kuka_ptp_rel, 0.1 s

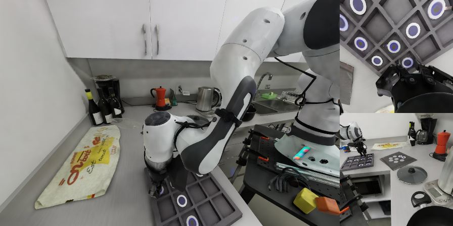R joints 37 52 9 -97 -14 148 38, 462 468 19, 0 0 -100, -28 96 0, 48. Camera 299 654 498, 49 -74 -46, -83 -56 2

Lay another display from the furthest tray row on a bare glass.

PTP_REL {A1 0.09, A2 0.24, A3 -0.03, A4 0.26, A5 0.08, A6 0.04, A7 -0.08}
GRIP(7.5)
